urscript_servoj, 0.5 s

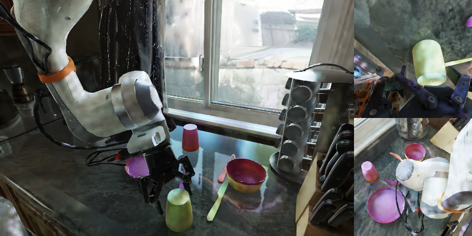R joints -33 -4 13 -163 -52 146 141, 287 -175 58, -19 -41 -89, 91 -42 0, 88. Camera -12 -356 457, 80 45 -41, 47 -88 -4
servoj([-0.5819, -0.0675, 0.2314, -2.8374, -0.9007, 2.5541, 2.4650])
rq_move(1)

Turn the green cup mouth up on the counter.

servoj([-0.6019, 0.0091, 0.2273, -2.7977, -0.9568, 2.5665, 2.5075])
rq_move(116)
